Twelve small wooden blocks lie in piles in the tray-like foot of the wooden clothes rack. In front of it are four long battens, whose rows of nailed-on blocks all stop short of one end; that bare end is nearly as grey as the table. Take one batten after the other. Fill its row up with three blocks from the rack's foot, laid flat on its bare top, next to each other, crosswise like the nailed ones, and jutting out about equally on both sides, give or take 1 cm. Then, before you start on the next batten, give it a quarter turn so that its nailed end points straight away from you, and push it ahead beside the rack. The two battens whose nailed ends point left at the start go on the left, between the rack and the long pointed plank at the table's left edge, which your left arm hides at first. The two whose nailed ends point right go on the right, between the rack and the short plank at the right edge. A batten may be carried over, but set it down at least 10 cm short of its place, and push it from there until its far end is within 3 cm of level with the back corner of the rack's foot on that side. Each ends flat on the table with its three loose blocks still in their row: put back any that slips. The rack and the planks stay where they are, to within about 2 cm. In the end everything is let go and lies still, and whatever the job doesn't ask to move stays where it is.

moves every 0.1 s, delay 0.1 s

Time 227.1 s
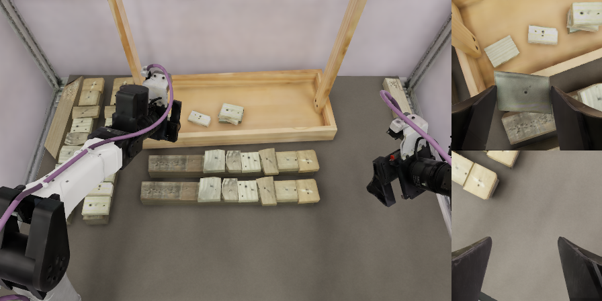C559 R584671336464572559586501551080 L461682381535557574592496460067

L517494466504534501490
L517501463502534501490
L516508461499534501490
L516511458498534501490
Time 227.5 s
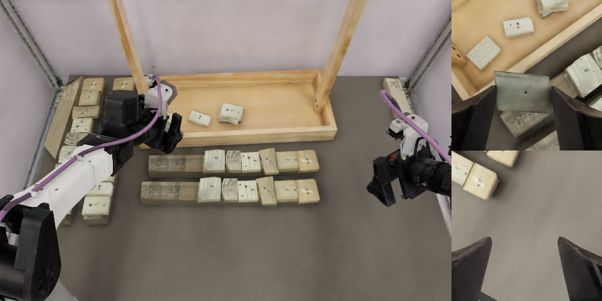C559 R584671336464572559586501551080 L464682374553557563577498437067

L515512455497534501490
L515509453497534500490
L514506452498534500490
L514502451498534499490
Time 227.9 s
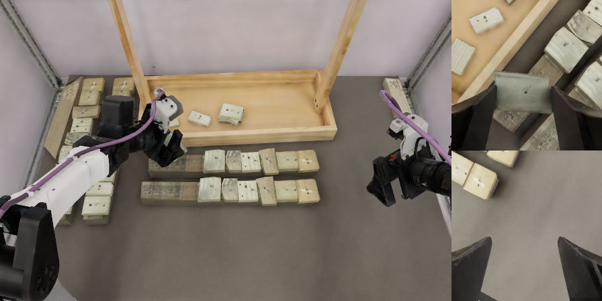C559 R584671336464572559586501551080 L467686366567559545557498418067

L514499451499534498490
L514496451500534497490
L514492453500534497490
L514493455501534496490
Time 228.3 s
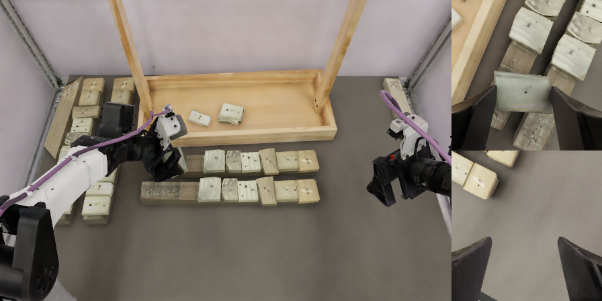C559 R584671336464572559586501551080 L470689356575562524533497406067

L514497456501534496490
L512512461499528496490
L510525466496521496490
L509525473495514495490
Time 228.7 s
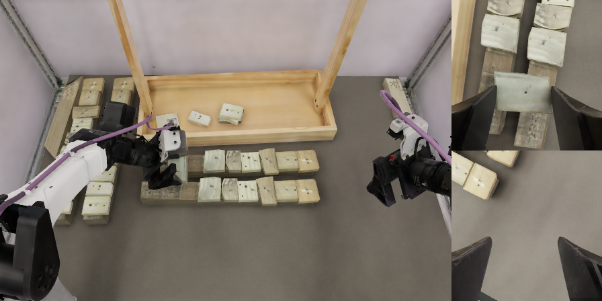C559 R584671336464572559586501551080 L471690349578562508509501400067

L510523477495510495490
L511521478495507495490
L512520481496505495490
L512518483496505495490
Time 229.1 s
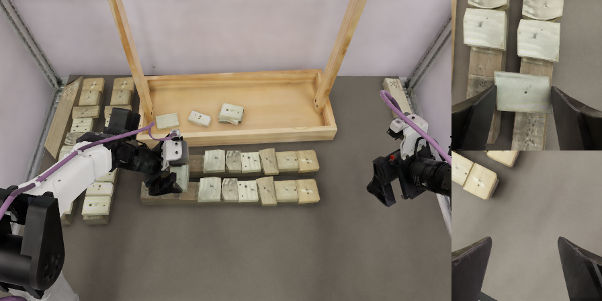C559 R584671336464572559586501551080 L471695348578562504505500400067

L513515484496505495490
L514513485496505495490
L514513484496504495490
L515513482495504495490
